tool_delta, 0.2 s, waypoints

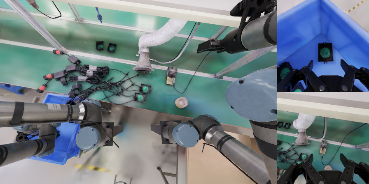R 315 335 306, -1 88 48, 100 0 2, 88. L -715 837 -84, -27 93 -26, -68 0 73, 88. Camera 769, 1 95 31, 100 -2 0

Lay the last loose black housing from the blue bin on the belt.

L486499572
